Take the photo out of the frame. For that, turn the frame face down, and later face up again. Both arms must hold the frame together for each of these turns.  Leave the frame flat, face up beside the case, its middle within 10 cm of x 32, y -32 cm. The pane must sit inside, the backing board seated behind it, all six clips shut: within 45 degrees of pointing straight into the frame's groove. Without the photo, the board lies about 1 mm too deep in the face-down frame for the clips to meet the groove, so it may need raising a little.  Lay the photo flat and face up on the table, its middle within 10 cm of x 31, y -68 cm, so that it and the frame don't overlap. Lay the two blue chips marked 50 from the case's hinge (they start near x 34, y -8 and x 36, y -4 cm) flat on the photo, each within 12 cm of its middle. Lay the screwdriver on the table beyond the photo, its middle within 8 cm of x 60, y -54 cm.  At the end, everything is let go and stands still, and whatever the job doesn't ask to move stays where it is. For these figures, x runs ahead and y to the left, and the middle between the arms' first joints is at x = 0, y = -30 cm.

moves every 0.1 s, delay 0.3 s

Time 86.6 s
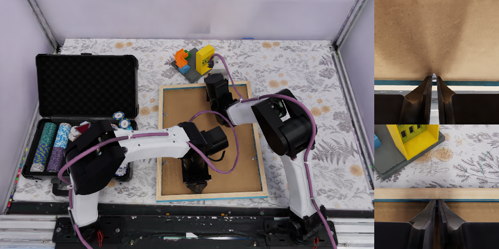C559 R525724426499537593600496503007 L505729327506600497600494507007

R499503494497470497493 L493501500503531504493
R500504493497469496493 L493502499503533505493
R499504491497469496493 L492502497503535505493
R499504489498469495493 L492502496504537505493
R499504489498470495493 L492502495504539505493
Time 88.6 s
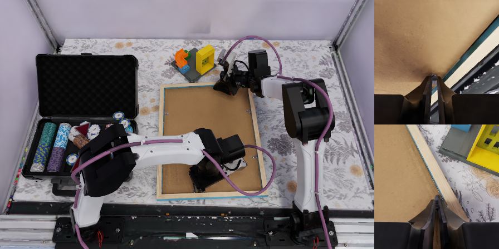C559 R523724425417541538541499591007 L507728329506600500538497407007

R501503496 L494502493499508504493
R501503496 L494502493499507504493
R501503496497501499494 L494502493499506504493
R501503496497501499494 L494502493499505504493
R501503496497501499494 L494502493499505504493
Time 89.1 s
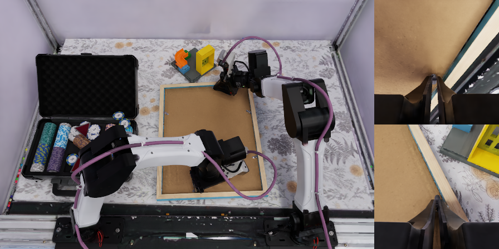C559 R523724425417541538540497592007 L507728328506600500532498405007

R501503496497501499494 L494502493499505504493
R501503496497501499494 L494502493499505504493
R501503496497501499494 L494502493499505504493
R500503496497501499494 L494502493499505504493
R500501495497501499514 L494500493499505504514
R500500494497501499510 L494499494499505504509
R500499494497501499509 L494499494499505504508
R500499497 L495499492498505504500
R507496494 L495488492498505504500
R514493491 L495476492498505504500
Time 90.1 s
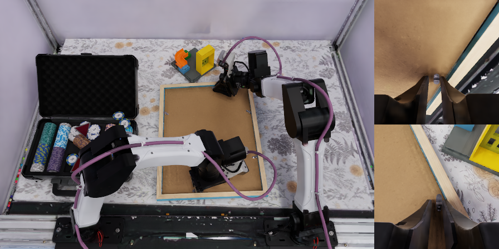C559 R523724424417541537539497592017 L507728329505600502531500405016

R513493491 L495467492498505504500
R510492494 L496461492498505503500
R504476498 L498467494499504501500
R501463500503500502500 L498474494499504500500
R500454501503500502500 L488479502499507500500
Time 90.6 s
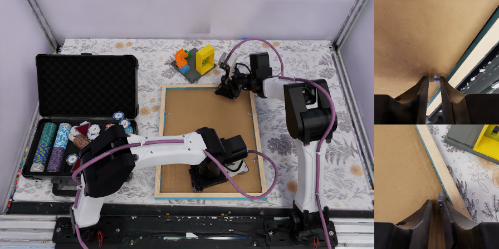C559 R526726421418545536541500591017 L506724329502600500531499405016

R498445504505500503500 L481478511500510500500
R496445509508499504500 L474477520500512499505
R495446514511499505500 L468477526500513499505
R499449510511500498500 L464477528500514498508
R504451505510501491500 L465479527500516498505
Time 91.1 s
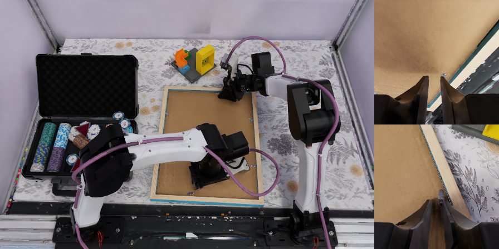C559 R528725417420551532541508591017 L504722331501600500526500403017

R509452500508500485500 L466482526500517498507
R511452499508500481500 L468484526500518498500
R509454501509497480500 L469487526500518498506
R508455503510496479500 L469490525500518497500
R509456505511494479506 L473498523501516497500
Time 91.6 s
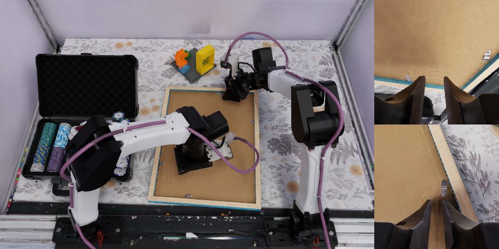C559 R532724412429565527544510589017 L492721344500600499516499401028

R510458506511493479506 L478505521501515496500
R509461507511492479507 L490501514502512495500
R508464508511491480500 L498494508502510495500
R508469508510490480505 L504489504502507495500
R508475508508490481500 L504487501502506495500
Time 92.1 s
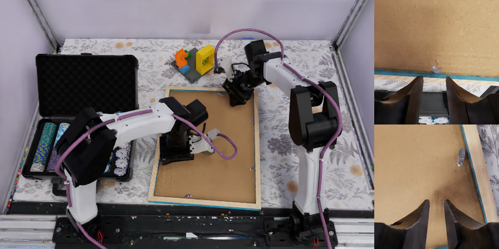C559 R538721404450585515538505592023 L480726353497600497504497400031

R508480509507489481500 L503487499501504496500
R507485509505489481500 L502487499501504496500
R506489509505488481505 L502487498500503497500
R505489510505487482505 L501489498500502498500
R504491511505486483500 L500494497
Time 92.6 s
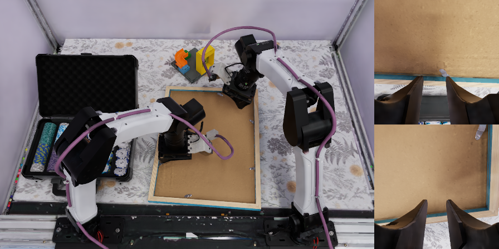C559 R544718398474597504525503597028 L481726355500600499499499400031

R503493513506487484500 L499498498
R499492517508490490500
R497493518509493494500
R494492522511495498500
R493493523512496500500
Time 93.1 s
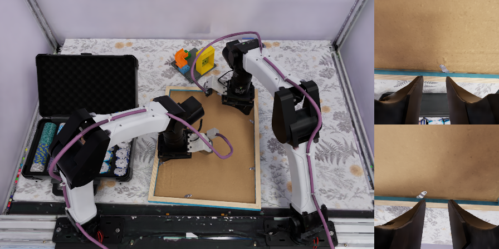C559 R548720393499600491509509599032 L481724354503600499497499400031

R491495523512496501500 L502499501
R490497522512496501500 L502499502
R490499520511497501500 L502499502
R489499520511498502500 L501499502
R488497521511499503500
